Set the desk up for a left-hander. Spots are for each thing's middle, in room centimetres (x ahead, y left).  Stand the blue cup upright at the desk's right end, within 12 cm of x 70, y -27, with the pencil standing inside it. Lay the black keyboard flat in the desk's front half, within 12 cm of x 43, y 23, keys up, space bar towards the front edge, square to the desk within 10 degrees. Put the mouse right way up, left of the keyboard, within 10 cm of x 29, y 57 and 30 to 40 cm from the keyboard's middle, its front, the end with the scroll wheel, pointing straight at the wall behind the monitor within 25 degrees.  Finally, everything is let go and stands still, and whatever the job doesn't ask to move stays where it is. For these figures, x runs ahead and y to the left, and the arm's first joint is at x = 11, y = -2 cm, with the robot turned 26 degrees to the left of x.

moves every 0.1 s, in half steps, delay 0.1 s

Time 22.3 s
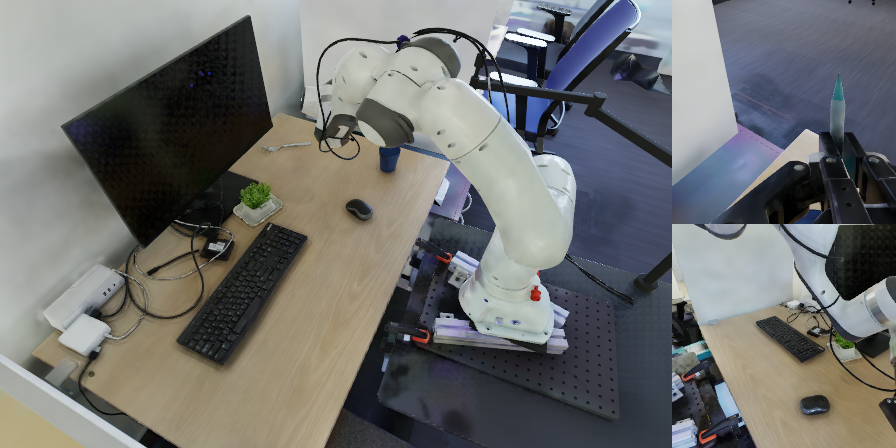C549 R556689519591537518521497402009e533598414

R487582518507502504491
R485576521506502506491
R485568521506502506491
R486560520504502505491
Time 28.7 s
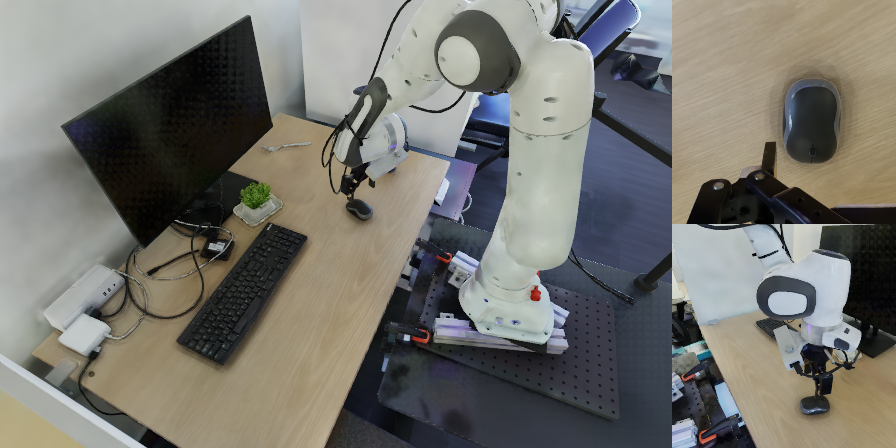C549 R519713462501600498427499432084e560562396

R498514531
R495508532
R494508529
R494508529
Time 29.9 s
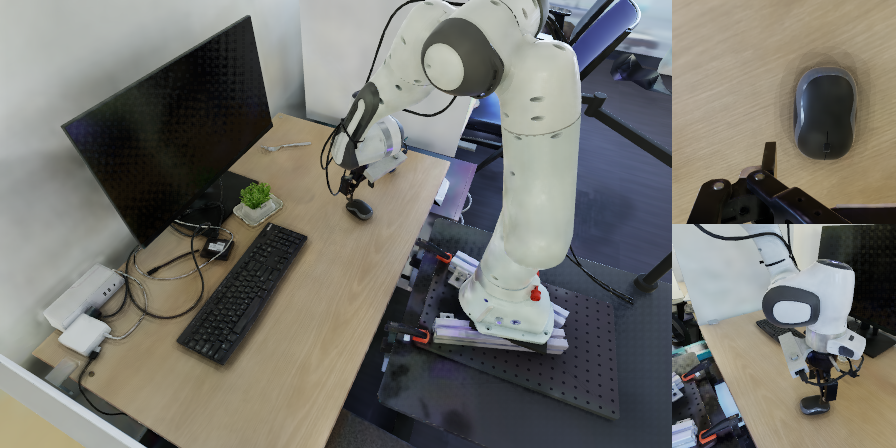C549 R518716466500600500426500433084e557564399

R501494498
R501494498
R501494498
R501494498
R501496498
R501496498
R502496497
R502496497
R504498498
R505500496
R505500496
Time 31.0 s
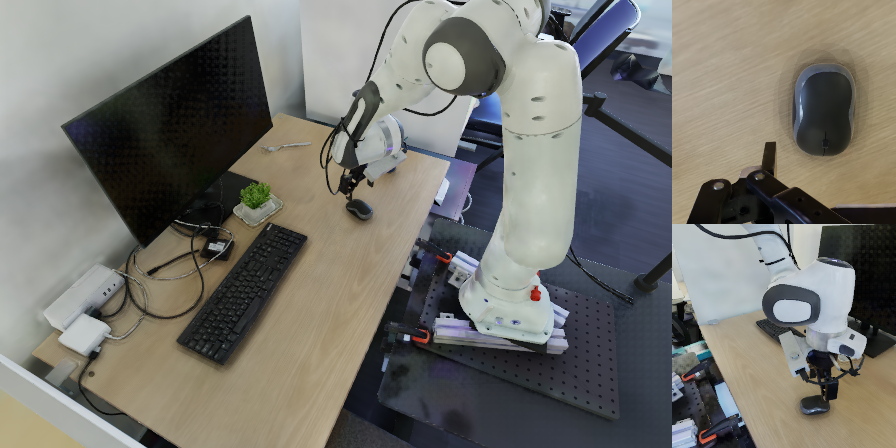C549 R518715466500600500426500433084e557564398

R505500496
R504500498
hold
hold
hold
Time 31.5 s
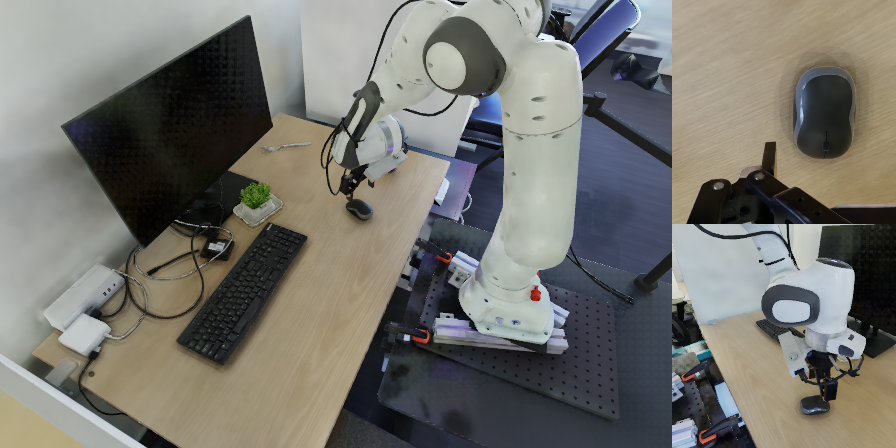C549 R519715466500600500426500433084e557564399

hold
R502518497
R505538496
R502558497
R499570502
R497574505
R495570509
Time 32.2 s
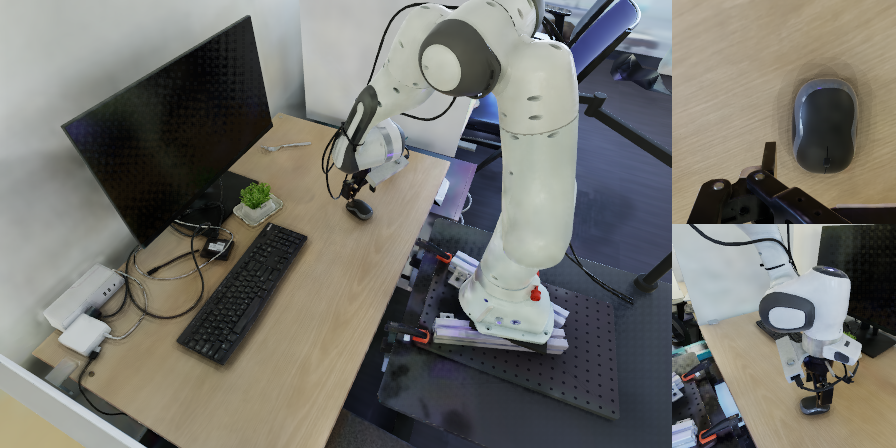C549 R520721464500600499426499433084e555566400

R491558511
R486548515
R485542517
R486540515
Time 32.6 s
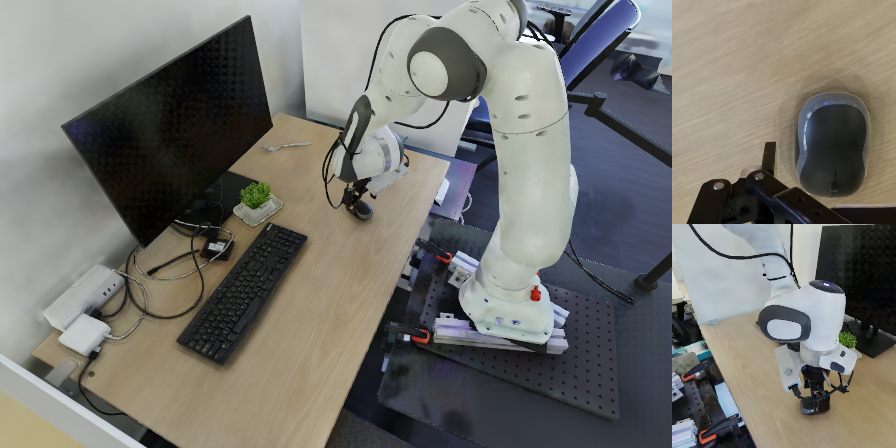C549 R521726463501600499426500433084e552569403

R487540513
R487540513
R486542512
R486536512
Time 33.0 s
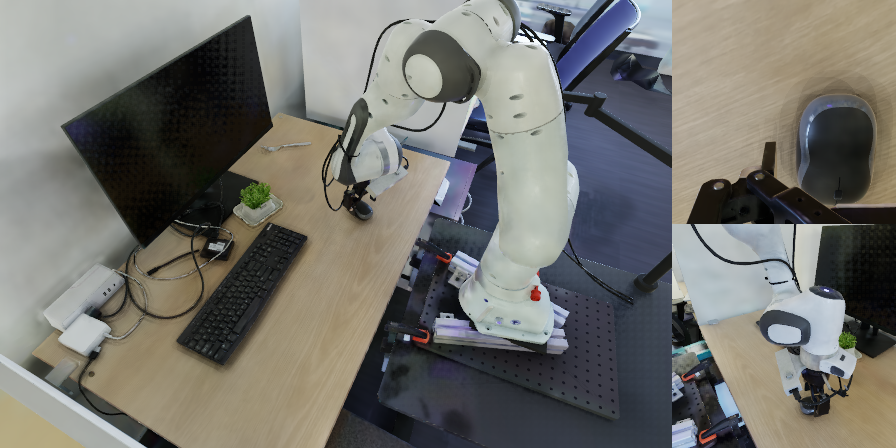C549 R521729464501600499426500433084e550571405

R486530512
R487524511
R487522511
R489518510
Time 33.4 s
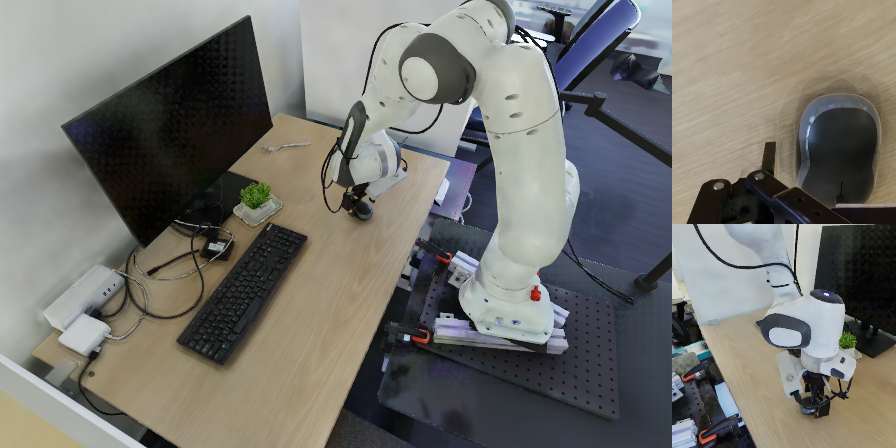C549 R520731464500600500426500433084e549573406

R494514506
R498508503
hold
hold
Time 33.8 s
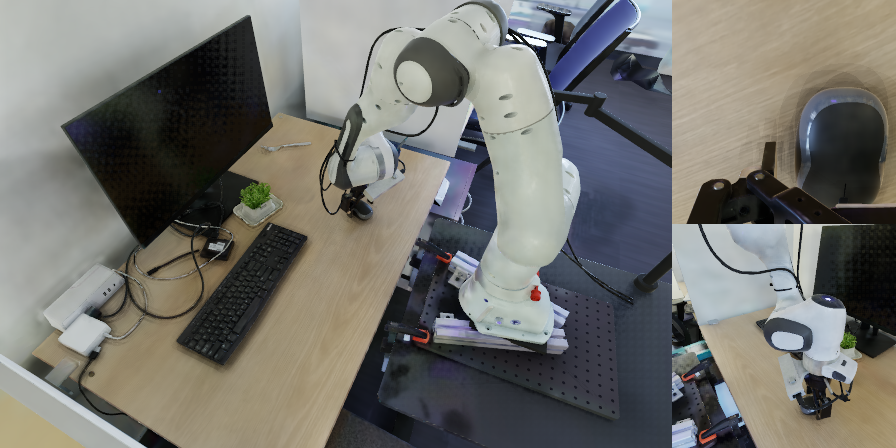C549 R519733465500600500426500433084e548575407

R500496500
R501496498
R501496498
R501496498
R501496498
R501496498
R501496498
R501496498
R501496498
R501496498
R501496498
R502496497
R502498497
R502498497
R505500496
R505500496
R502500497
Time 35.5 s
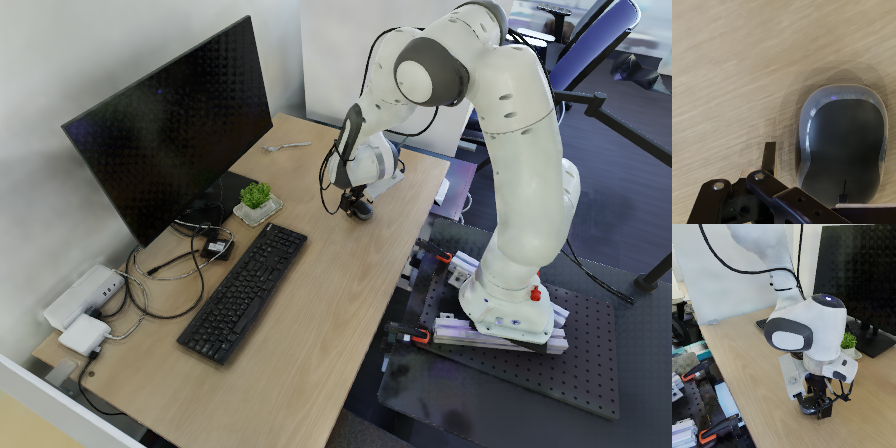C549 R519733465500600500426500433084e548574407

hold
hold
hold
R500500500500500500460
R500500500500500500460
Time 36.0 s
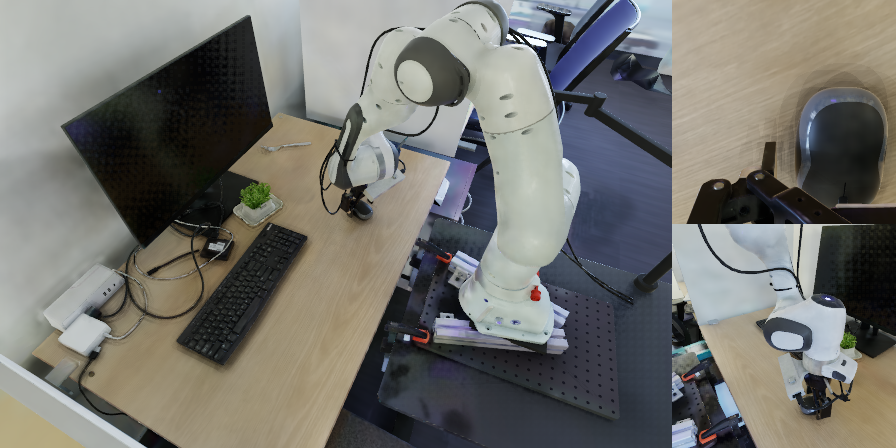C549 R519733465500600500426500433082e548574407

R500500500500500500460
R500500500500500500460
R500500500500500500460
R500500500500500500460
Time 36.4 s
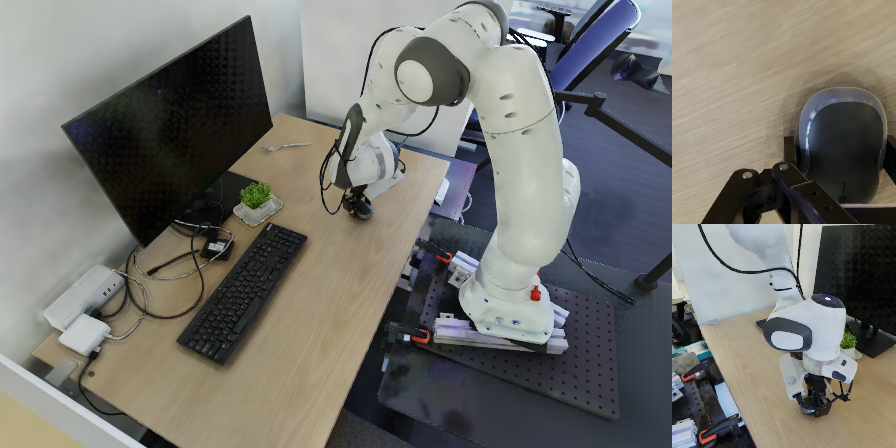C549 R519733465500600500426500433060e548574407

R498476496500500500460
R497454494500500500460
R481436454
R467424415
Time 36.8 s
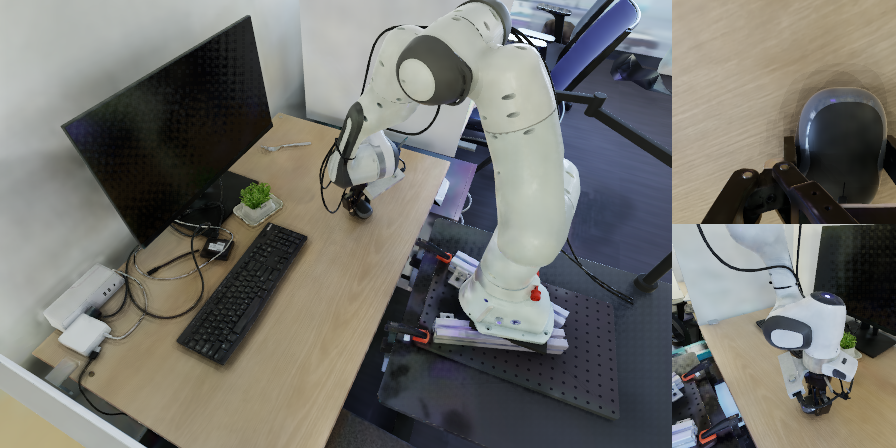C549 R518730465499600501426500432060e549572404

R451436367497496498490
R441454337497494498490
R441472325498492496490
R444484327499492497490
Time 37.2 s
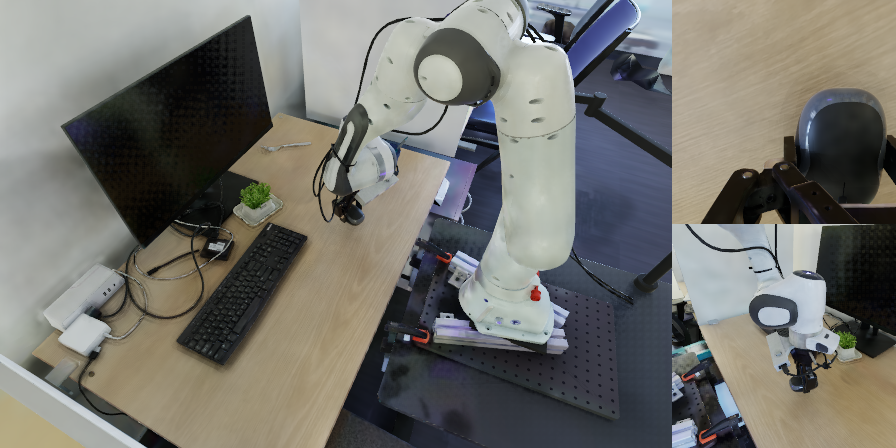C549 R508722444499600499429499429060e552565393

R443490336502490497490
R442494343503490499490
R437494347504490500490
R435494347504488500490
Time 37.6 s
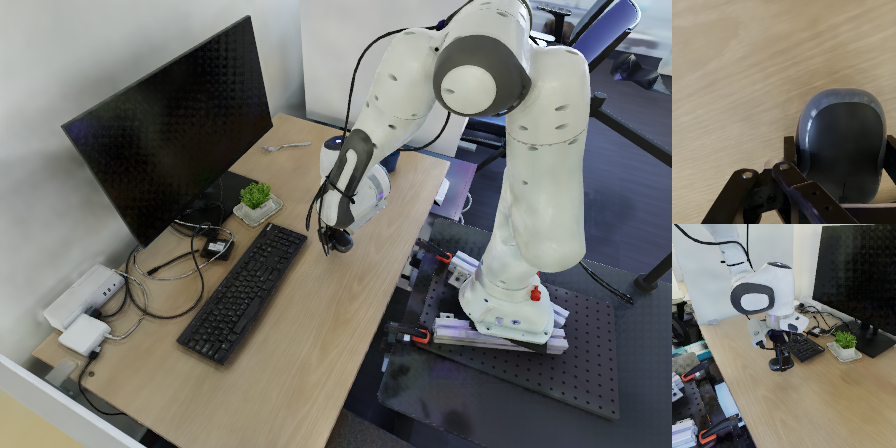C549 R499722418500600498434499425060e552563382

R433496346504488500490
R429496344503488502490
R428496343503488502490
R424498346503488502490
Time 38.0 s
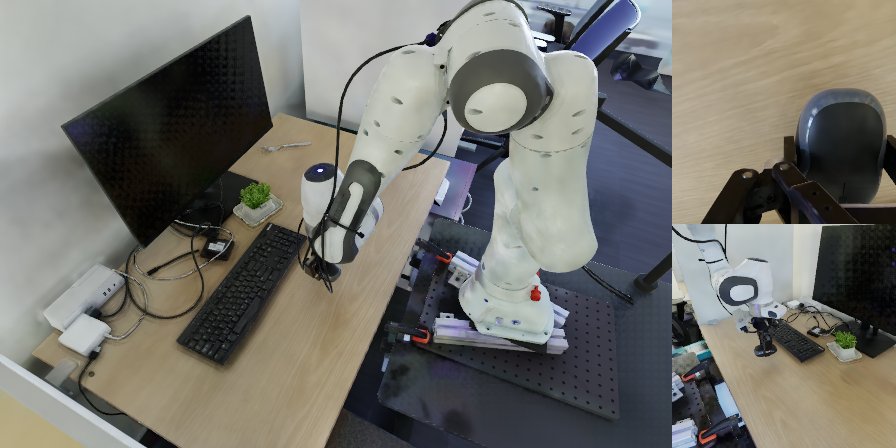C549 R490721392500600498441499419060e552562372

R418498347504488500490
R418504347503488499490
R419510345502488497490
R419514345503488495490
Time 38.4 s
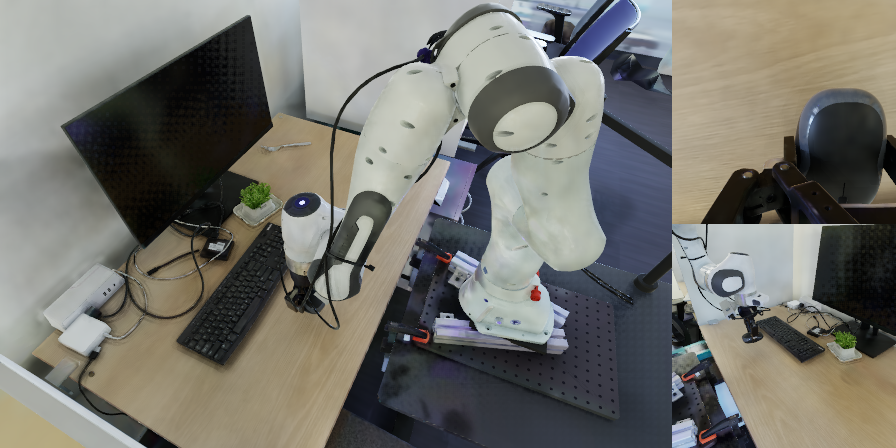C549 R480719368497600498448497415060e551563363

R418518344504488493490
R416520343506490494490
R416520343506490494490
R414522342506492494490
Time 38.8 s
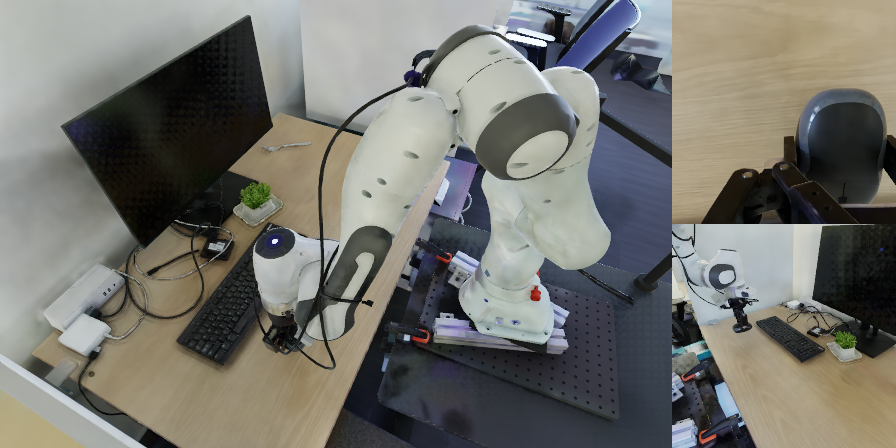C549 R470718343497600497455496411060e548567354

R414524342506496494490
R412528343508498495490
R417538353508500495490
R423548364508502495490
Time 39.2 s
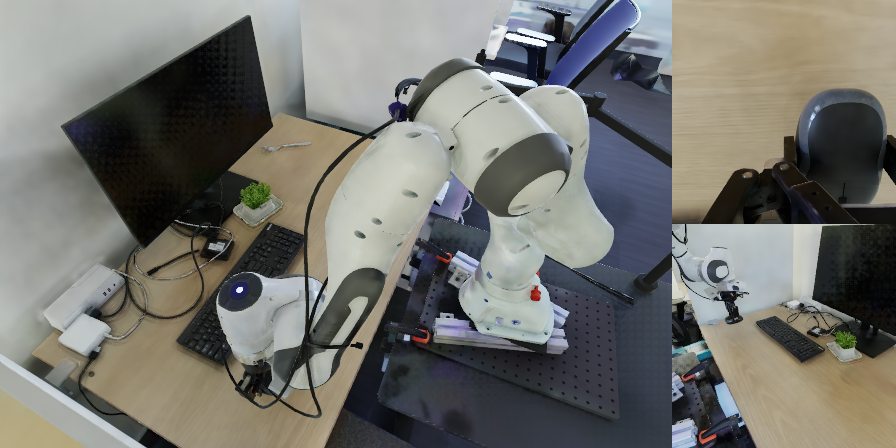C549 R459718318498600496458496409060e544574345

R439562403508502495490
R453572438509504496490
R468574472509504496490
R478570490508504495490
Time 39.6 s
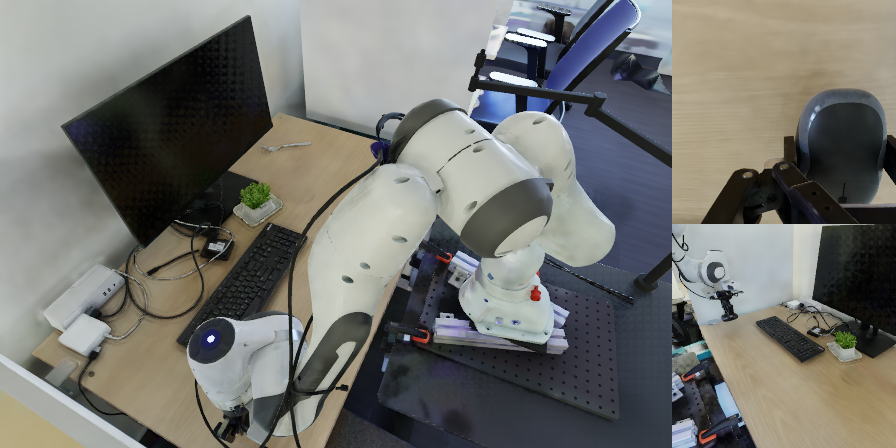C549 R453724306498600497458497409060e539583338

R484556495506502497490
R487542495506502497490
R489532496504504498490
R489528496
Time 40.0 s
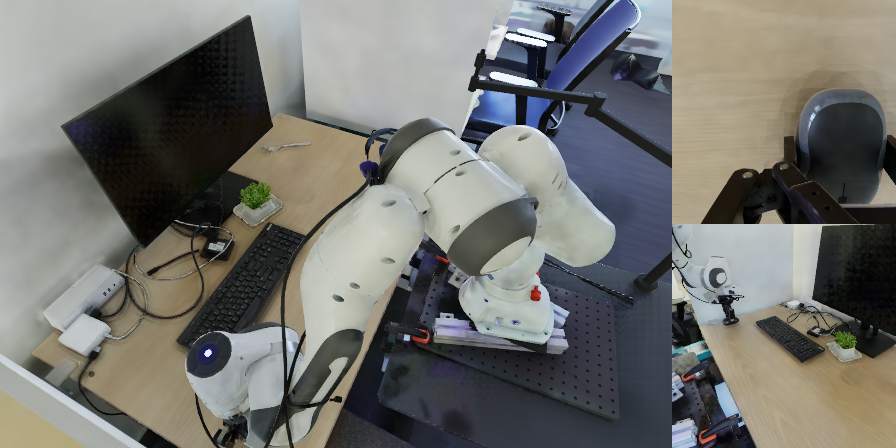C549 R453729306499600498459498409060e537587337

R490524497
R491522495
R491520495
R492520493
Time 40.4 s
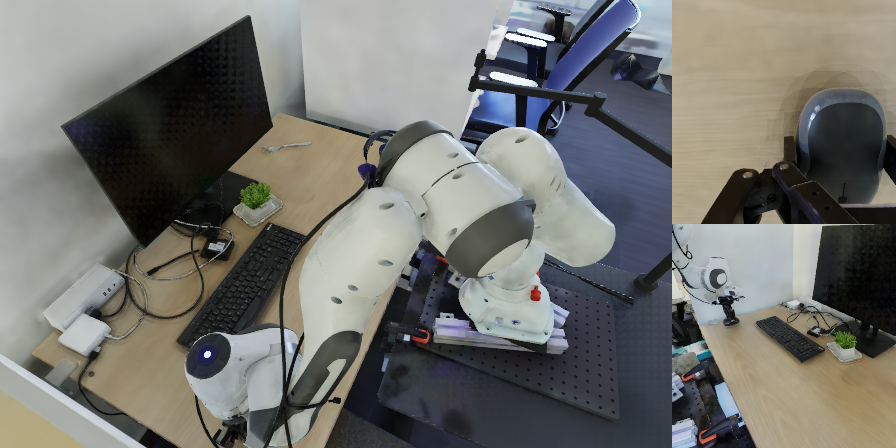C549 R452730306499600498458498409060e536588336

R493518496
R496514500
R497506501
hold
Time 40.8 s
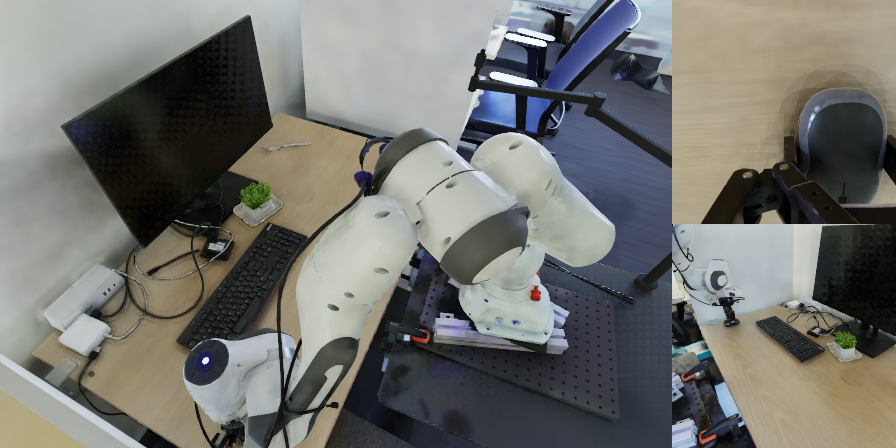C549 R451733305500600499457499410060e535590335

R502494501
R503494502
R503496502
R504496500
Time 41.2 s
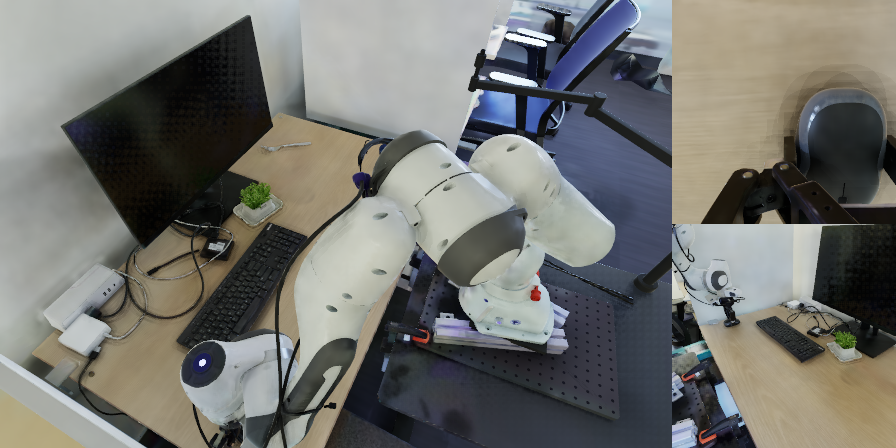C549 R451732305500600500457500410060e535591335

R504496500
R504496500
R504496500
R503496502
R503496502
R503496502
R503496502
R503496502
R503498502
R503498502
R503500502
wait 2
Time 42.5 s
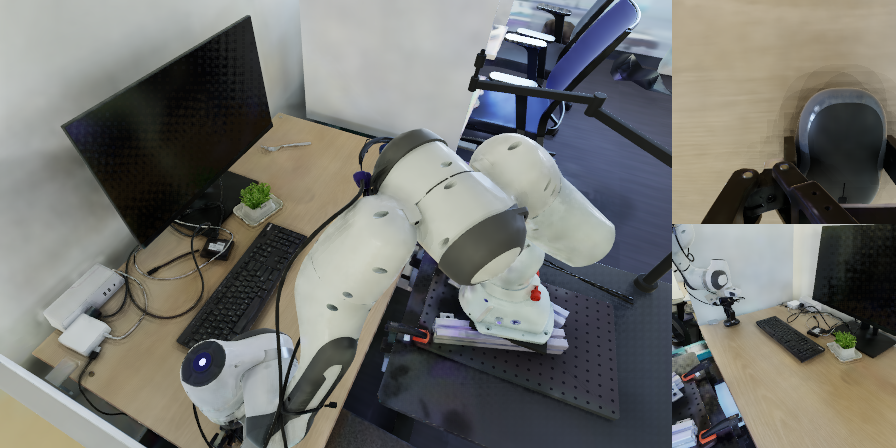C549 R451732305500600500457500410060e535590336

hold
hold
hold
R500500500502498501525
R500500500502498501525
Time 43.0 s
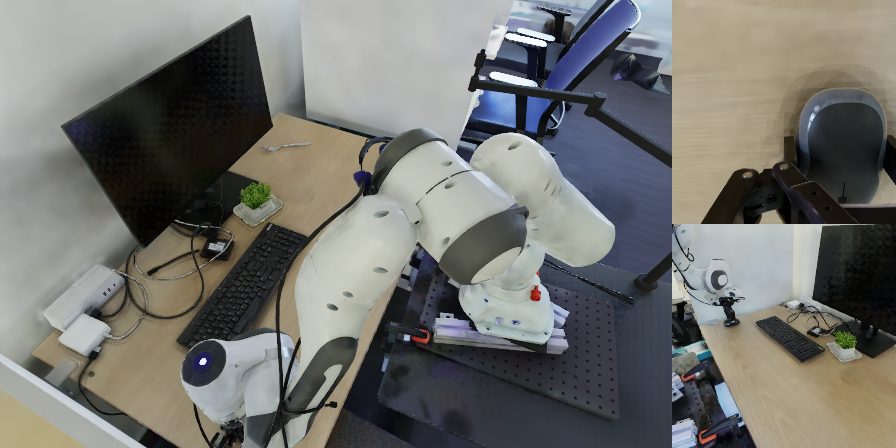C549 R451732305500600500457500410060e535590336

R500500500500500500525
R501500498500500500519
R501478498500500500510
R501456498
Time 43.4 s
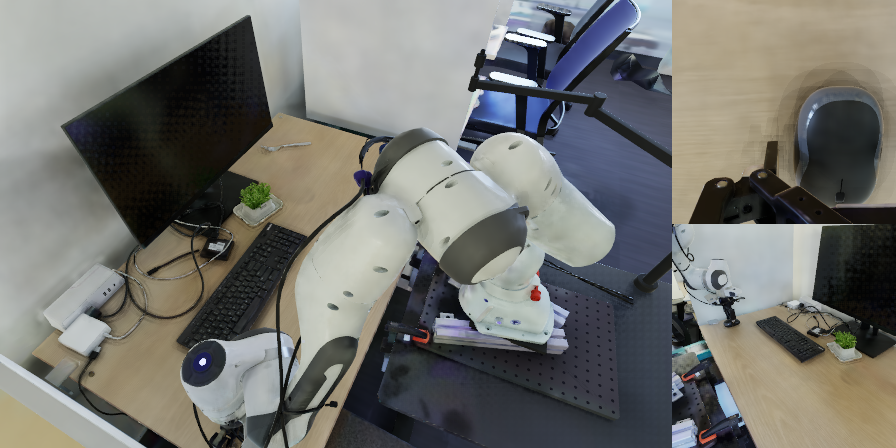C549 R451731305500600500457500410084e536589336

R502412501
R502376504
R493380554
R484398602
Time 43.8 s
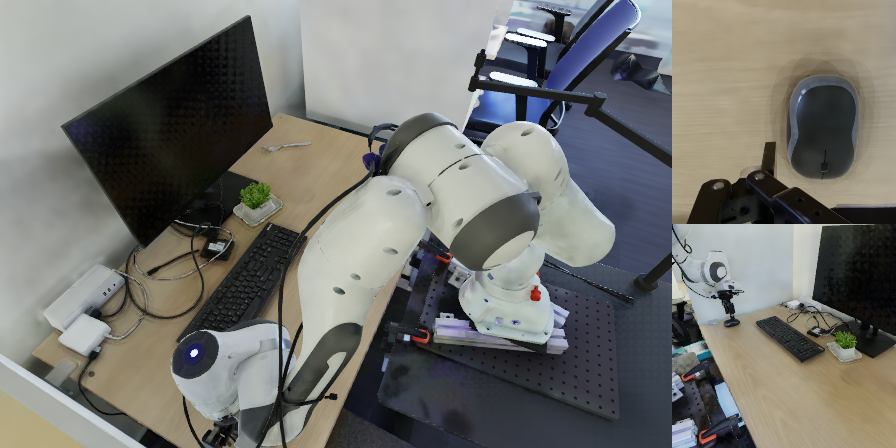C549 R450718305500600499458499409084e538583339

R477442649
R470478673
R465502681
R463512676
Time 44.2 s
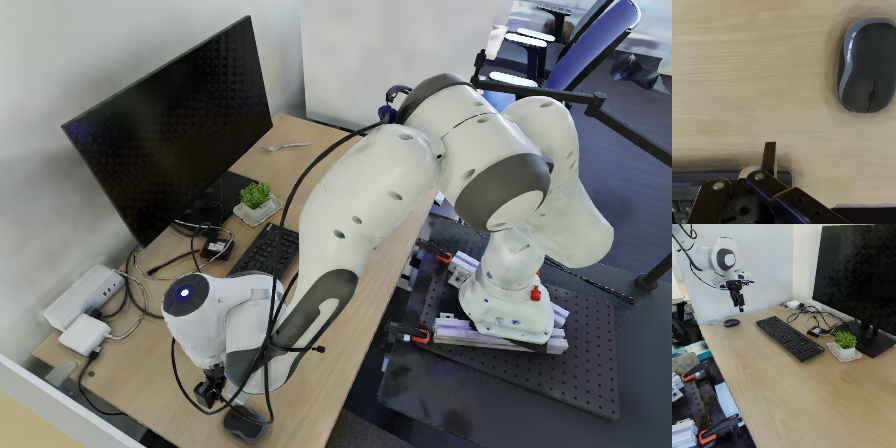C549 R445710329500600500456500410084e540576348

R459512668500494500500
R455510662
R452512660
R447514659
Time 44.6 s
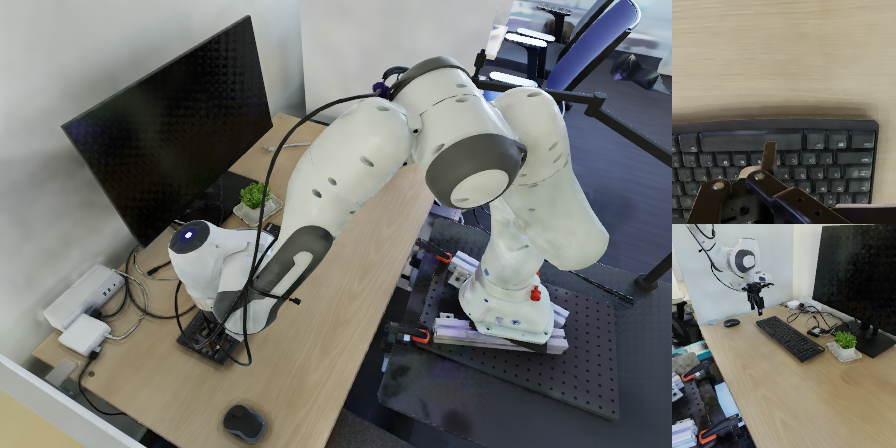C549 R441710356501600501457501410084e537576357

R443516659
R436518660
R433522660
R430524661
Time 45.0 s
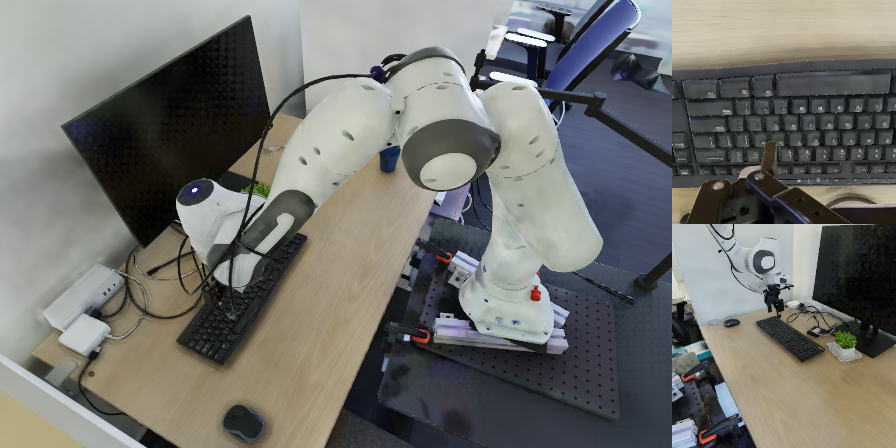C549 R436710381500600501457501410084e533578367

R429528660
R429532660
R433542641
R436552625
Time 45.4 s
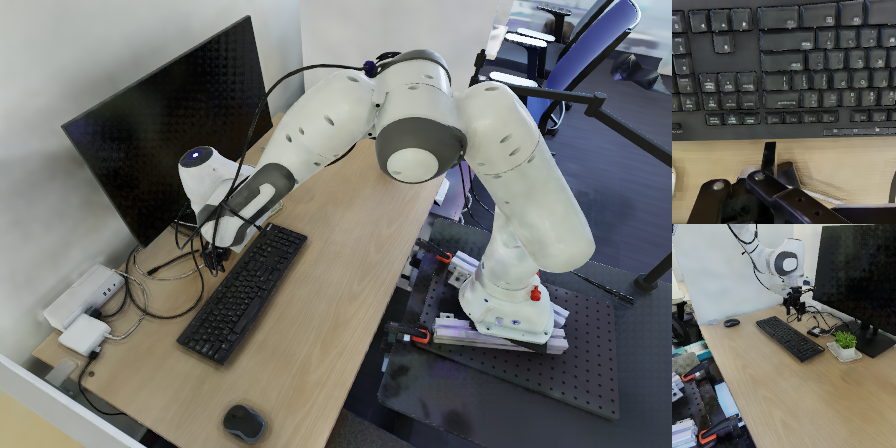C549 R430711406500600501457501410084e528585376

R444560583
R452564550
R459552518
R467536501
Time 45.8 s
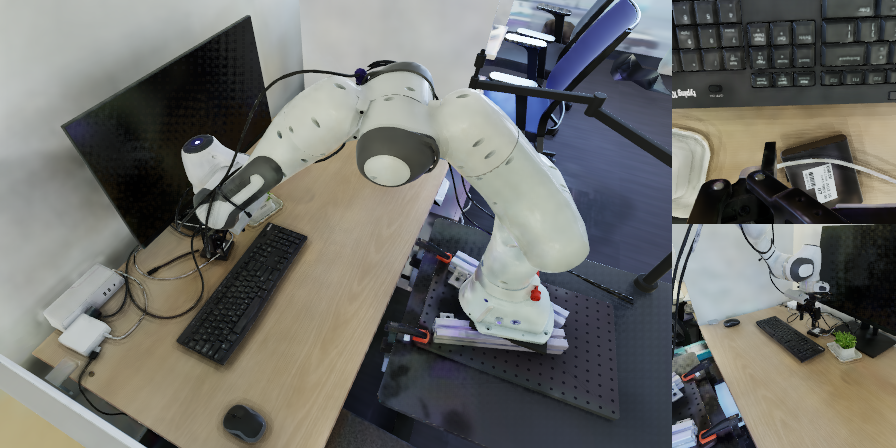C549 R427717418501600501457502410084e524592381

R470522496
R474514496
R476512497
R479514497
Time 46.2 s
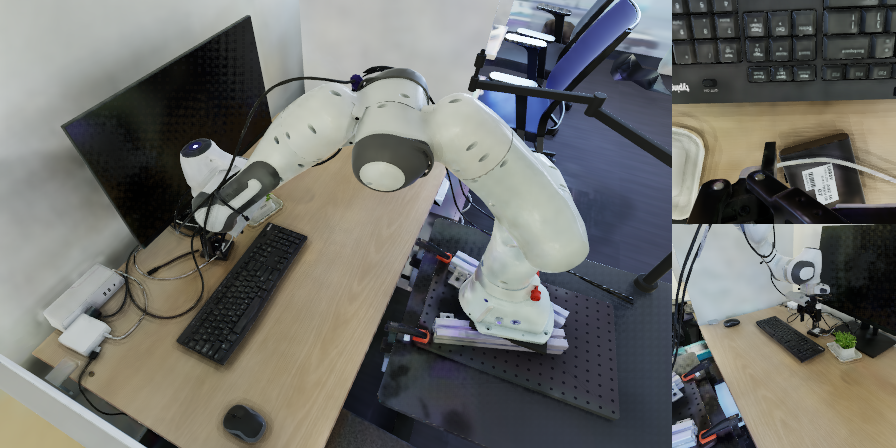C549 R425718418501600501458501409084e523594382

R482516499
R487514502
R492508505
R495502504
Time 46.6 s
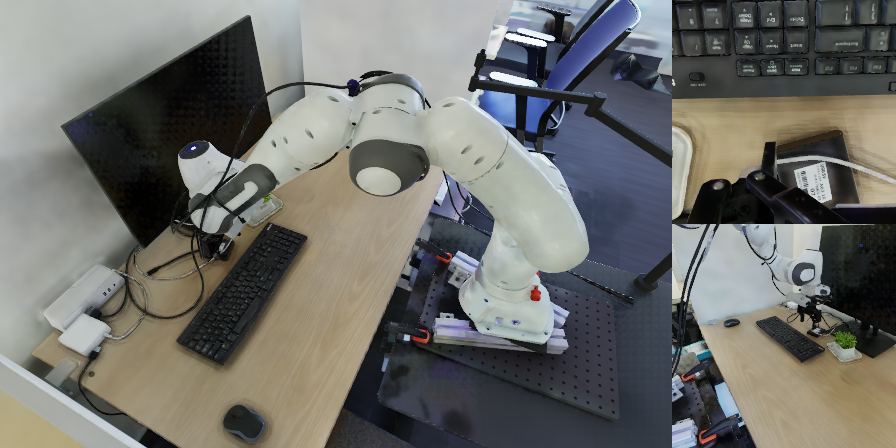C549 R423721417500600500458500409084e521597382

R499496502
R502494501
R504496498
R504496498
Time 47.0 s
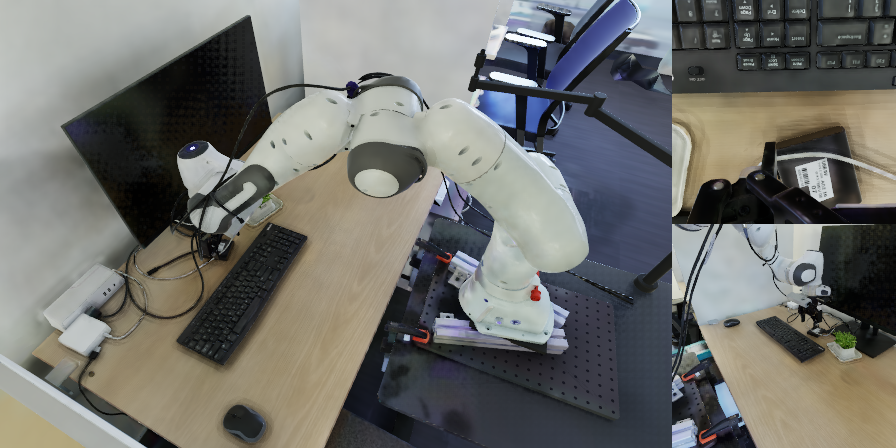C549 R423721418500600500458500409084e521597382

R505496499
R505496499
R505498499
R505498499
R505496499
R505498499
R505498499
R505498499
R504496498
R504496498
R503498499
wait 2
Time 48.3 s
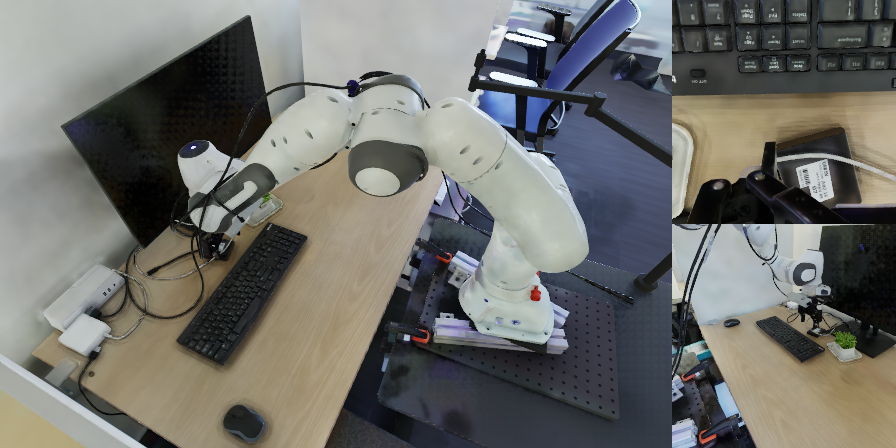C549 R423720418500600500458500409084e521597382

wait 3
R493514491
R490528485
R489546487
R486560492
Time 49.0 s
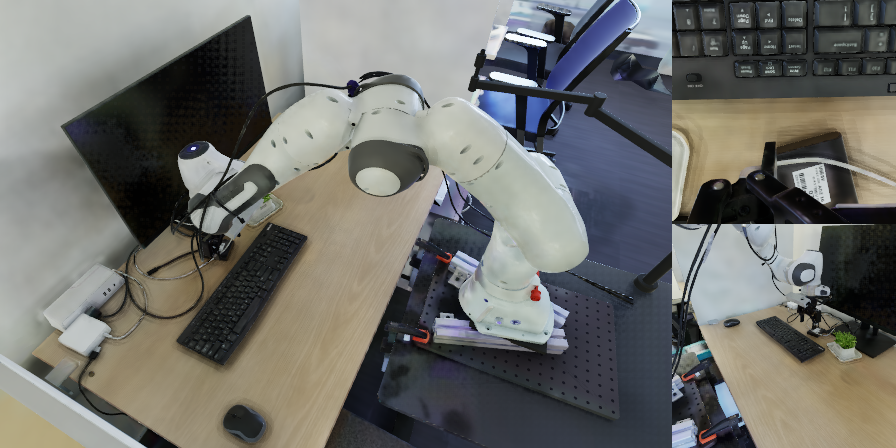C549 R424721416501600499459499409084e521598382

R487570499
R481576505
R477568507503502506500
R474558508503502506500
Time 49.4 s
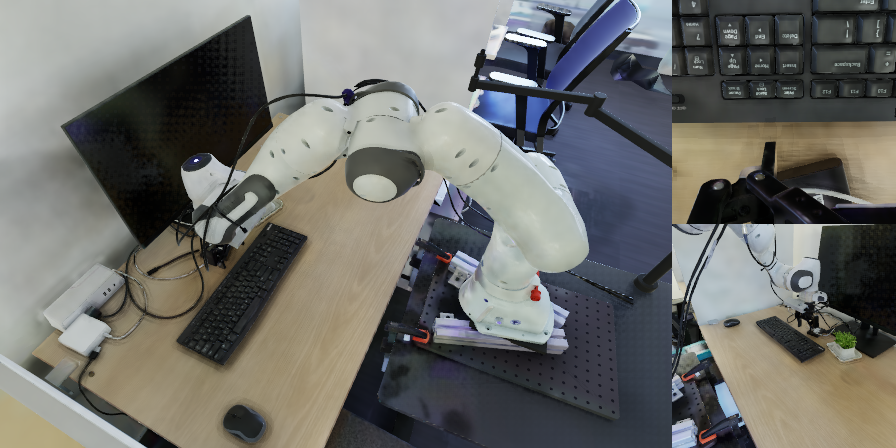C549 R426730414503600499459500409084e520601382

R476542509503502506500
R477530507503502506500
R480520507503502506500
R482516503503502506500
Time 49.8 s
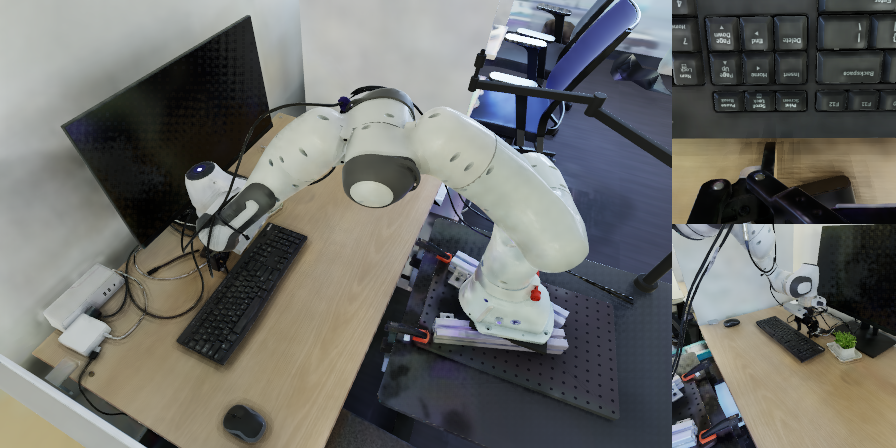C549 R426733415503600499459500409084e519603382

R490514501503502506500
R499512497501502505500
R510512487501500505500
R518508478501496505500
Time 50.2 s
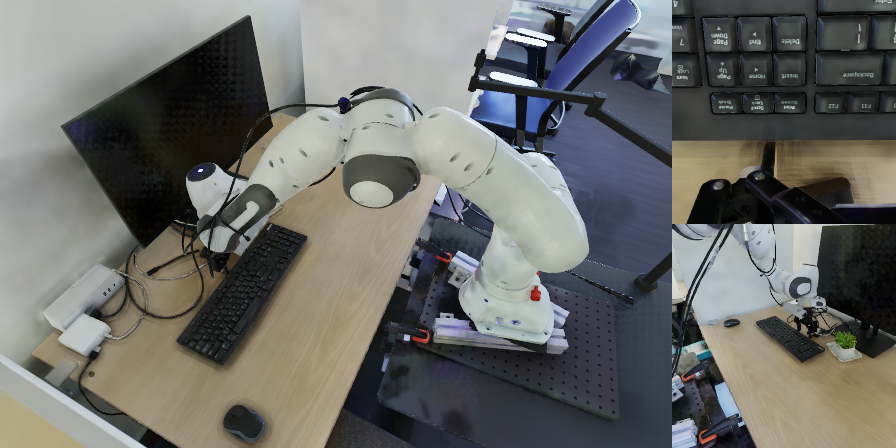C549 R427734414502600499459500409084e519602381

R521502461501492505500
R528500445501488503500
R527502430500484500500
R524502421500482500500
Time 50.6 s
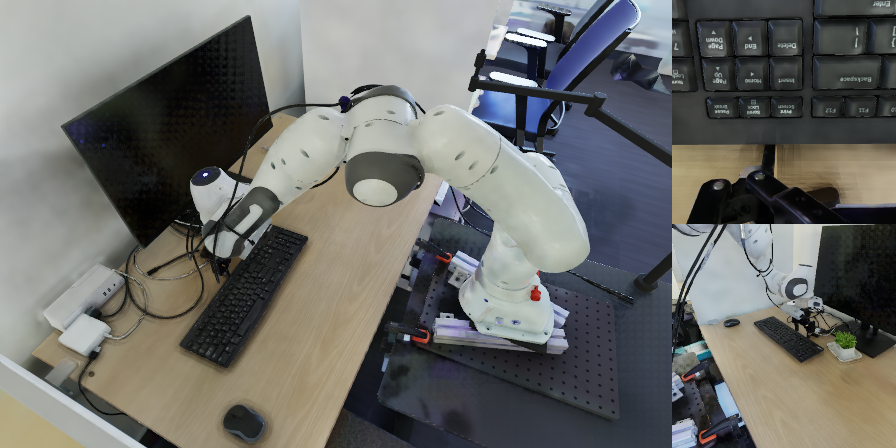C549 R428734410500600500463500407084e520600379

R520502419500480500500
R519504421500480500500
R525506426502482501500
R531506432502482501500
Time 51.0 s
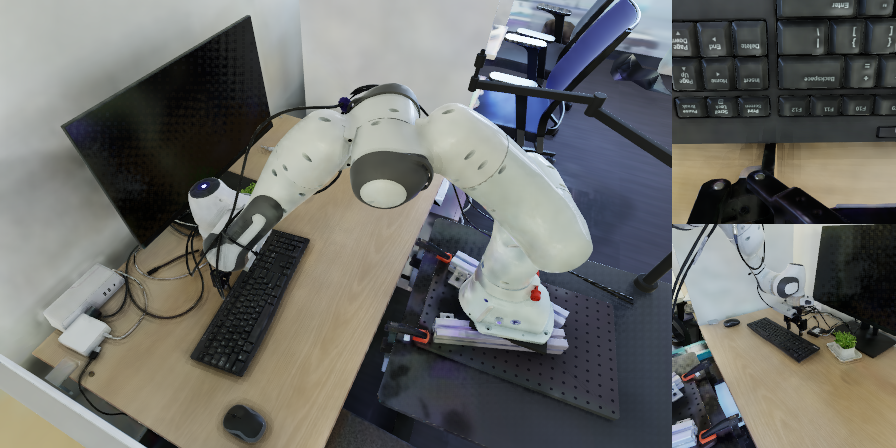C549 R429733398500600499471499404084e521597375

R547508444502484501500
R561506455503488499500
R576506470501492498500
R582504483
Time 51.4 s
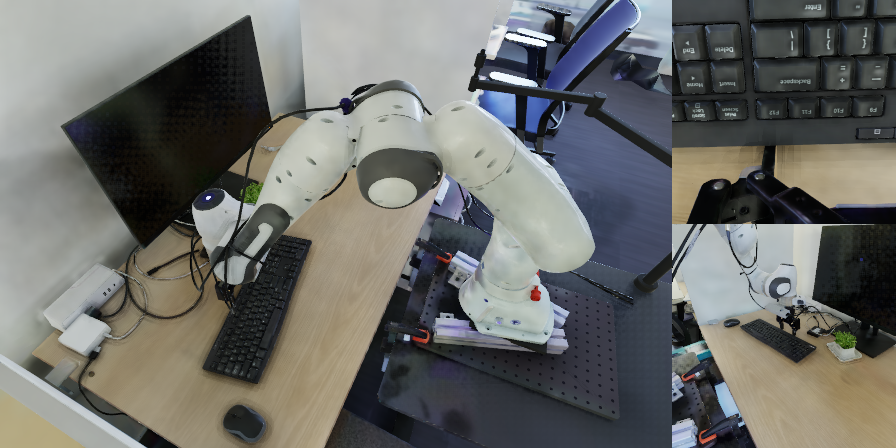C549 R434734391499600499476499403084e523593373

R587504494501500498500
R587502503
R588502508503504499500
R587500510502506501500
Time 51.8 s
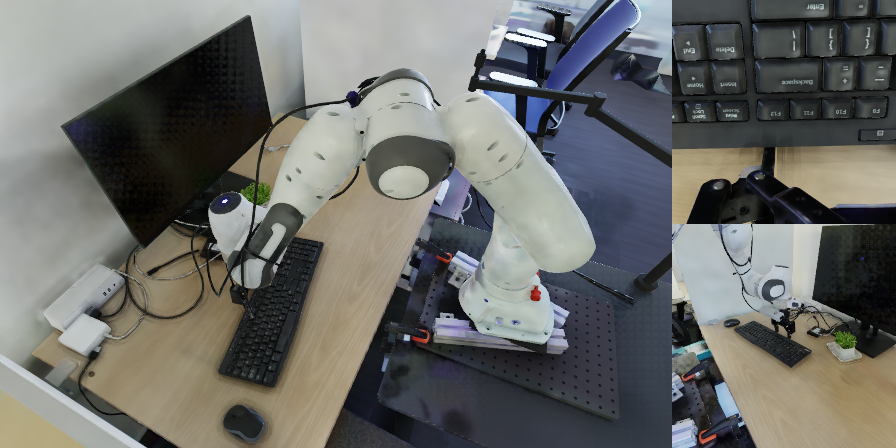C549 R444734391500600499476499403084e526588372

R586500511502508501500
R585500513500510500500
R586500516500512500500
R583498517500512500500
